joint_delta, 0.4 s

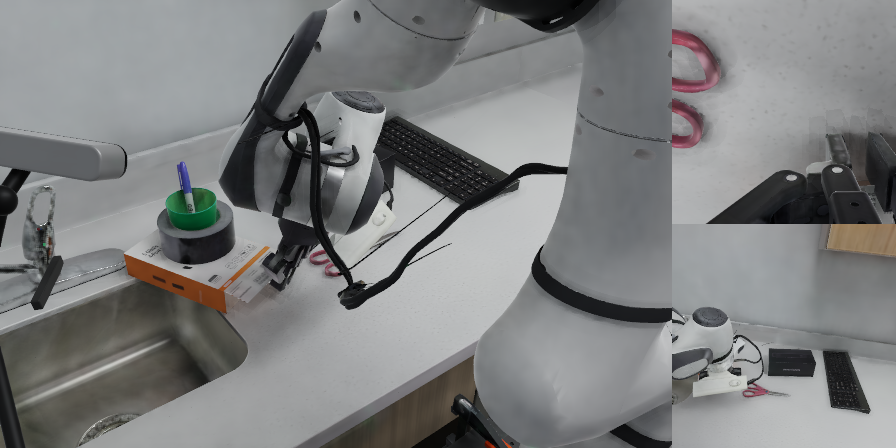R joints -10 6 15 -149 48 174 -64, 500 10 27, 33 14 -94, -38 93 0, 12. Camera -166 416 645, 66 -50 -56, -61 -80 0

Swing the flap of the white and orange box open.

R507466484493432472565501
